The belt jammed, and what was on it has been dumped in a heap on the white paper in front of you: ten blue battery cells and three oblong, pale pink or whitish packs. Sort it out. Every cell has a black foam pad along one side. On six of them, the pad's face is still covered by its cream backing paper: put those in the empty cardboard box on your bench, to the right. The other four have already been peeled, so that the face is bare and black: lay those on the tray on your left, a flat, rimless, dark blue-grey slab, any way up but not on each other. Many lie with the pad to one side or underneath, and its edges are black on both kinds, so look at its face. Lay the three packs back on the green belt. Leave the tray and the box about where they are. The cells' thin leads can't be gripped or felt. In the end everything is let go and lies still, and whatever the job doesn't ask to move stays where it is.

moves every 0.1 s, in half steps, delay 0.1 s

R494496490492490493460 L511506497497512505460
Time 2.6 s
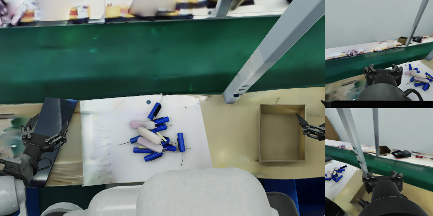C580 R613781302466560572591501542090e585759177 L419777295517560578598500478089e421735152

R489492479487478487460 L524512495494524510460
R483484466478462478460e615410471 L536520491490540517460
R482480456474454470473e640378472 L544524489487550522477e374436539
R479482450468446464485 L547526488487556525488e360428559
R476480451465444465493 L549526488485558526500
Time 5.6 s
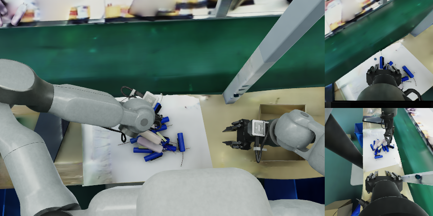C580 R552804282457590502506501600034e644693224 L494823305511597522586501450036e411701299

hold
L501504503
L502508504
L503512507e525488513
L504512505e530484516
L501510510501502503500
L499510509
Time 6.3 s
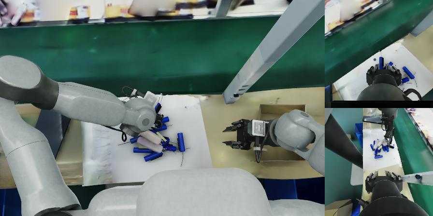C580 R552804282457590502506501600034e644693224 L495825306511597522586501449036e414699301

L501510505
L501508503e518490509
L502510501e522488511
L500508507
L499510506
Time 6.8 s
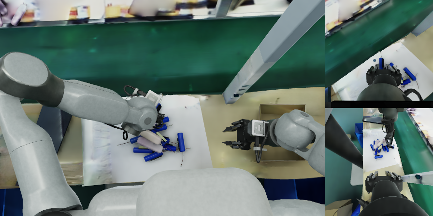C580 R552804282457590502506501600034e644693224 L495827307511597521586502449036e418698302

L501510503
L500512500
L502510501e515496506
L502510504e516496508
L501510505
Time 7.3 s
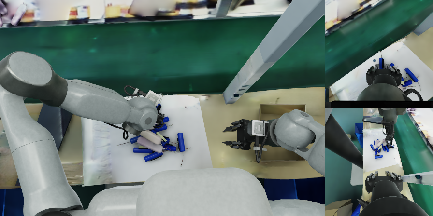C580 R552804282457590502506501600034e644693224 L495830307511597521586502449036e420699303

L499510506
L500500500
L500500500
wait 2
L498498499
L495494497
L497494498500500500464
L496496500500500500464
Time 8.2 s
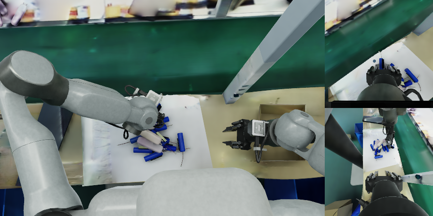C580 R552804282457590502506501600034e644693224 L496830308511597521586502449030e420698303

L497500501500500500476
L499500502500500500477
L499500502500500500477
L499498502500500500477
L498470499
L497442498e486454496
L481414496
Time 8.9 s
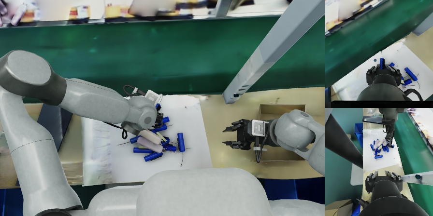C580 R552804282457590502506501600034e644693224 L494826307510597521586502449023e418695302

L459404494
L456422495
L464444495
L479474492
L493492496
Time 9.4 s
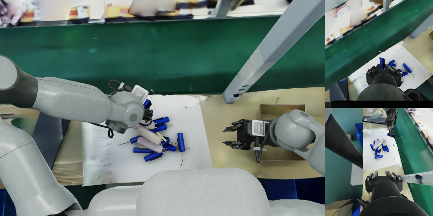C580 R552804282457590502506501600034e644693224 L486808307511597522586502449023e408680297

L500500496
hold
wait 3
L473500498500512500490
L445500498500522500490
R488504497498512499505 L403498498502534501490
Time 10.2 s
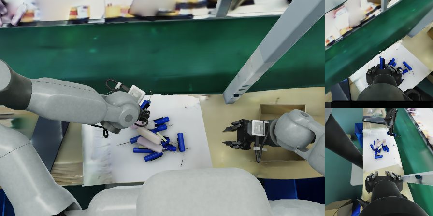C580 R552804282457590502506501600034e644693224 L483808306513597520583501444023e404678294

R476506497494526499505 L384496496502544501490
R458508489488540497500 L364498493499548502490
R450510491484550495500 L363498495499550502490
R440512483484552495500 L356498500501548503490
R440512483485554494500 L357498501501550503490
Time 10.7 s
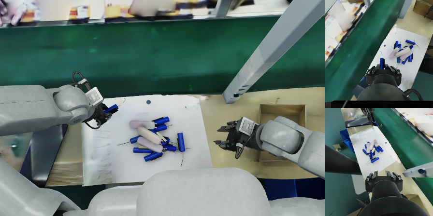C580 R545807282461592509541508591039e643694235 L454807303521597513550501413023e387667276

R441514479481554493500 L350500506501550503490
R438514479481556493500e453524645 L343500513503550502490
R438514484482556494500e439532650 L342500511503550502490e477488456
R437512481482552494500 L349500503502550504490e477500461
R438512484484552495500 L385520497501546503490
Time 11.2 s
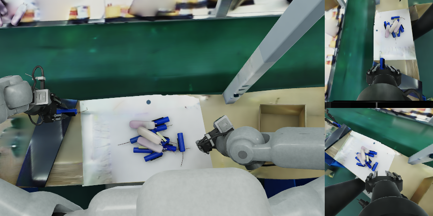C580 R533810280473595513584516552039e634699265 L419807302525597502502501400023e381659264

R435512487484552495500 L414538493501544503490
R443526490489540496500 L462556486499532502490
R448538497492530498500 L495560492501518503490
R467550497494514499500 L512552500500508500490e502542524
R480550502 L503544507e497540517
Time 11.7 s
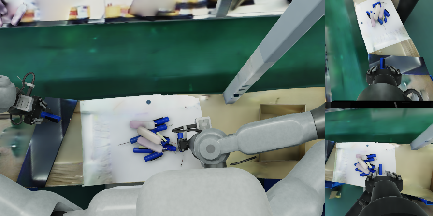C580 R521817278482598512598516515039e617712285 L407818300524597495474501403023e381666268

R493532503 L496524507502500501514
R498512499 L499508506502500501513
L501500505501500498511
hold
hold
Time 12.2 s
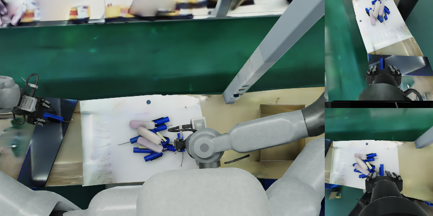C580 R519822278482598511598516514039e613716287 L407822301524597495474501404035e380670269

hold
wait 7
R493508503502502489496 L496474500
R485516505502502480500 L492446502
R478520501501498482500 L518430529500490496500
R487522502502498485500 L545428553501480491500
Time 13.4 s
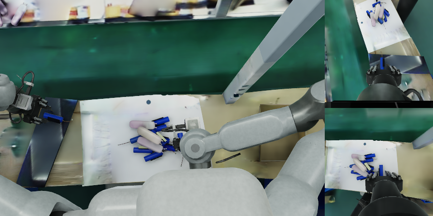C580 R519824279491599513599507513036e607719292 L406815302525597495475501403035e380667267

R499524502501500491500e456500527 L573456576501474487500
R503524499e474490520 L592482592500468484500e507526527
R505520508 L590498587499468486500e508538533
R502520508 L585498583499468486500
R499512506501500498465 L564500564500476488500
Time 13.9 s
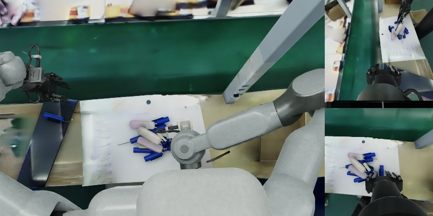C580 R518829280497599513599502513035e598720297 L426807321537593503503502400035e381668270

R500506500499500497465e487494511 L546502548501484491500
R498502499500500500476 L522502522499492497500
R500502500500500500478 L507500509
R500502500500500500478
R500502500500500500478
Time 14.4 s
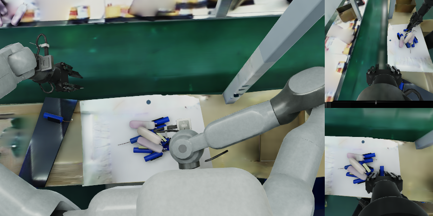C580 R518830280497599513599501513023e597719298 L434807329541591507513501401035e384671274

R501472498e497470512
R502444497e500452516
R518412497
R537400496
R545416499
R539440500e545432483
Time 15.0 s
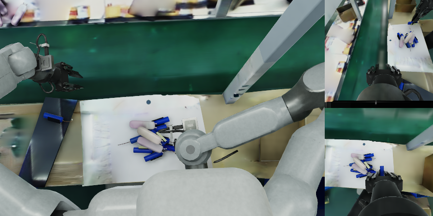C580 R523814278498599513599501513023e601709298 L434807329541591507513502401035e384671274

R525470501e523454493
R511486504
R503496502
hold
hold
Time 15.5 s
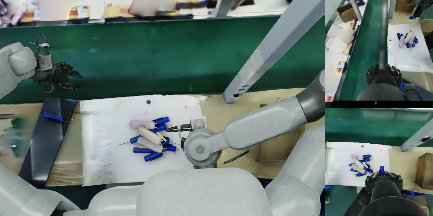C580 R527809278497599514599501513023e608700295 L434807329541591507513502401035e384671274

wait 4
R516500508504486505490
R534500513511474509490
R567500521518464513490
R581500525520454517490
R599500526522454518490
R601500530524456519490
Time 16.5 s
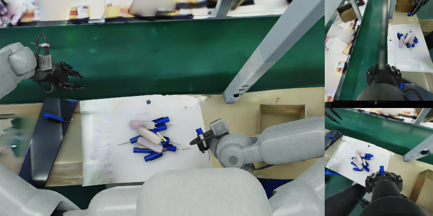C580 R536809283477595522587509549023e628693272 L434807329541591507513502401035e384671274

R604502532524456519490
R609502540527452521490e526566159
R623504541527446521490e494550238
R649512531529436517490e481526321
R687510507520428498490e481508379
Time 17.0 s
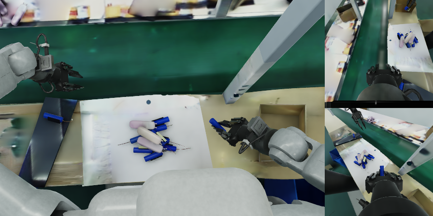C580 R548806292449582527558510581023e643696218 L434807329541591507513502401035e384671274

R713506487512424479490e486500426
R705484480502436457490e491496457
R675466488496454444490
R619488480496466451490
R591526464497472459490
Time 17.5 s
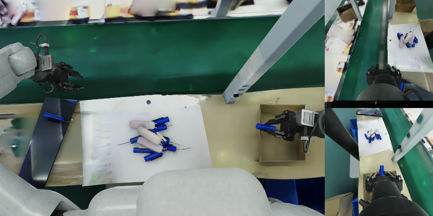C580 R588803289463593504510500599023e641696204 L434807329541591507513502401035e384671274

R557572464495484476490
R527598481497494493490
R515596486
R508578491
R494556506
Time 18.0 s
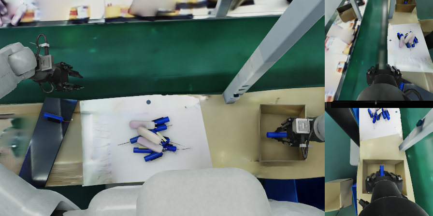C580 R599820284477597500501500600023e643694212 L434807329541591507513502401035e384671274

R491548511
R493526508500498500514
R500512500498498499513
R503504499500500500511
R503502499
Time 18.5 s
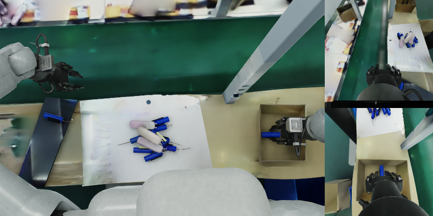C580 R597827286476597499500501600033e644693221 L434807329541591507513502401035e384671274

hold
R504502498
hold
hold
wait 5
R502476501 L524500484497510501500
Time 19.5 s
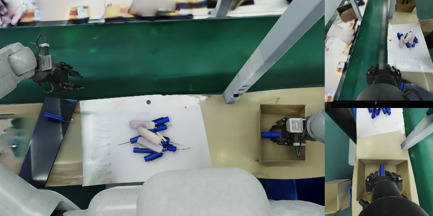C580 R597827285476597499500501600034e644693220 L434807329541591507513502401035e384671275

R502450501 L546498469493518503500
R500414507 L578496447485532505500
R502392508 L599496436483540506500
R476392509505502503500 L613496428483546506500
R448400506503504507500 L613498420480546507500
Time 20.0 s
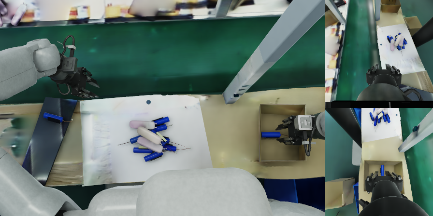C580 R598811284477597498500502600034e642695209 L450807318537592489489492401035e394669284

R405442499502502513500 L614498422480548507500e583514564
R382482499504502516500 L613498423480548507500e590522560
R368506487501502517500 L614496426480546507500
R366508483500502516500 L612496429481544508500
R375506484498498515500 L587512440486534503500
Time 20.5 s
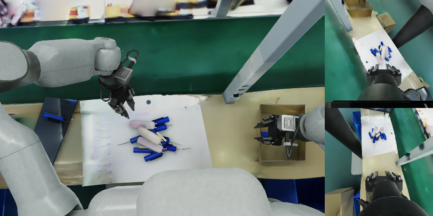C580 R574803284466594502506500600034e642695208 L478806299519590460452473417035e417672299

R384504484499498513500 L564528447489524503500e547558526
R412504487499498509500 L531540460495510501500e508564514
R434502486498496508500 L521542468
R466500494 L504526486
R485500494 L500508493
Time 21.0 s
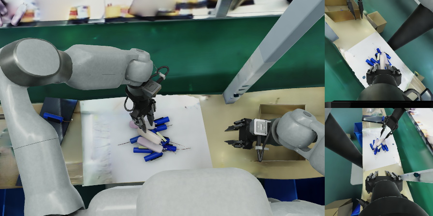C580 R553804282458591502506501600034e644694222 L490813288512587453441468426035e428681305

R495498497
R495498497
R495498497
R495498497
R497498498
hold
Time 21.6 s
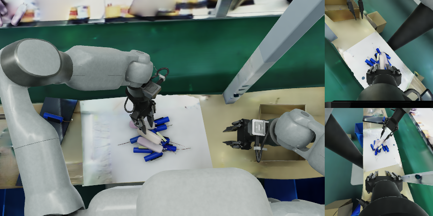C580 R552804282457590501505501600034e644694223 L490813288512587453441468426035e428682305

hold
L502512492499502502500
L502524485501506503500
L504528481
L500524484e482542499
L501524487e474546496
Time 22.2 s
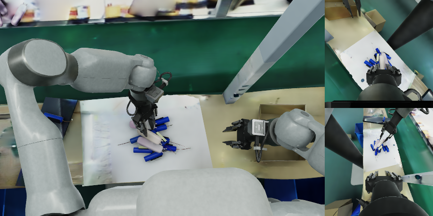C580 R552804282457590501505501600034e644694223 L490817286509588453439467427035e430685306

L506522485
L506512494498500499465
L501506498498500499465
L500502500500500500476e486516496
L501502498500500500476e482518494
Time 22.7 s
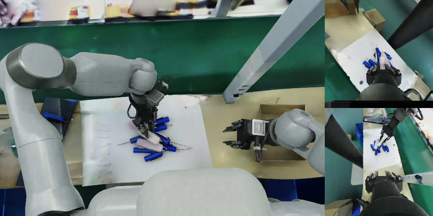C580 R552804282457590501505501600034e644694223 L490821284509587452439467428025e427691306

L502500497498498499476
L500500496
L498474503
L497446510
L496422535
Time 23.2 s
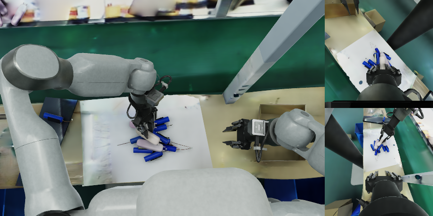C580 R552804282457590501505501600034e644694223 L490818284509587452440466428025e424691305

L494414552e468462488
L496432558e472478488
L497456552
L500480528
L501492514
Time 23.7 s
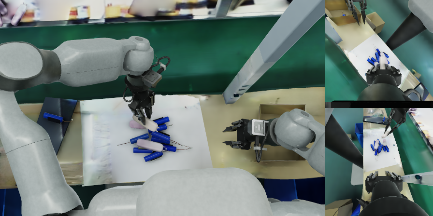C580 R552804282457590501505501600034e644694223 L489803294509587452440467428025e420683303

L501496503
hold
hold
hold
hold
hold
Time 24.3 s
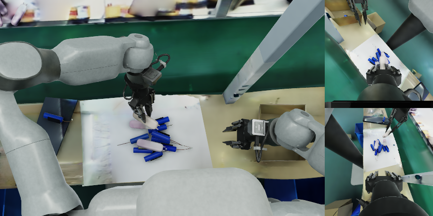C580 R552804282457590501505501600034e644694223 L489802295510587452440467427025e420683303

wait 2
L504506528506490501490
L509512555511480502490
R477504500499506502500 L516518594518468501490
R454508503496512502500 L521524617524460503490
R422514498493514503500 L521524624527456502490
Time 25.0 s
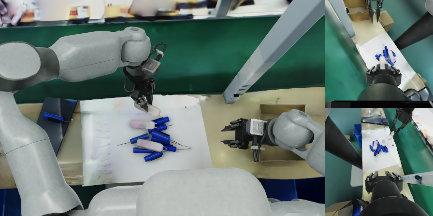C580 R549804283456590502510502600034e643694228 L491805309515592463454474415025e419685303

R403520498492518505500 L524522617527454502490e492528498
R387522491490518506500 L523524621527454502490e501534503
R383526489489518507500 L527526626525454501490
R383524489490516508500 L524552600521462501490
R388526489490518506500e426538640 L523576570516472500490
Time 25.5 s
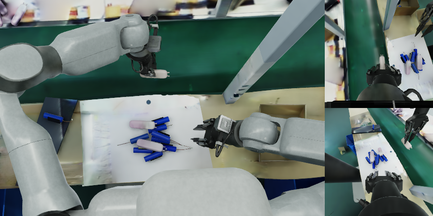C580 R525808284452588506530510595034e637695259 L497812340522597494492495400025e420692303

R410536495493512503500e425536618 L515582530508482502490e540546510
R430544496496504502500 L512570514504490500490e540530510
R458546500 L503554511
R469542500 L498548508
R486526501 L500524507502500501514
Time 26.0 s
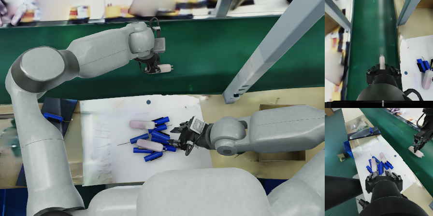C580 R507817284450587507538515591034e623703281 L500829347522597502504501400025e428702305

R496512500e485498517 L501508503502500501513e518490506
R500504504e490490513 L501500503500500500511e515482506
R503502507
R502502508
R501502505
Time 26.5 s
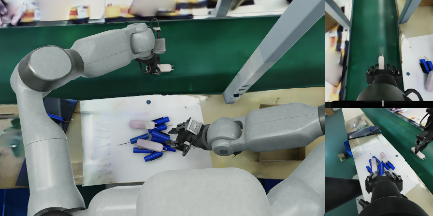C580 R506819283450587506538515591034e619704285 L500831347522598502504501400036e430702306

R501502505
hold
hold
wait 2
R494512506500494500500 L498472499
R488522509500488500500 L496442500
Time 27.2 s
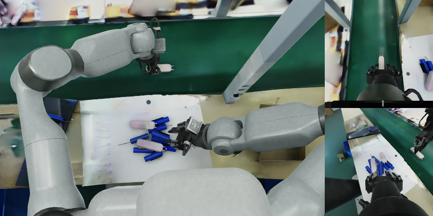C580 R506820284450587506537515592034e619704285 L500830347522598502504501400036e429700305

R486526508502492501500 L483404497
R486522501 L474384489
R488522493 L441412462501498494500
R486522496 L410452437502496489500e393436450
R491514499498498499466e482504515 L385488415499496490500e385454436
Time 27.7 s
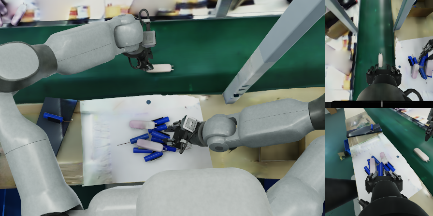C580 R502825285450586505533514593034e615707288 L490809344525597504506503400036e415685300

R497504498498498499466e489498510 L388496415499498490500
R500500500500498500476 L387500416499496490500
R500500500500500500477 L387498416500496488500
R500500500500500500477 L388496419502496489500
L386498418499496490500
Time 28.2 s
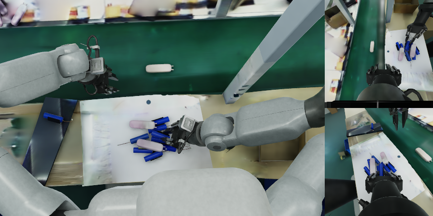C580 R502826285450586504533515593024e614707290 L461808324534594506509503400036e387678280

R504472500 L396498421499496490500
R510446499 L399498431501494491500
R528420496 L425498446501496491500
R547410495 L445498463500496493500
R552430498 L474498485
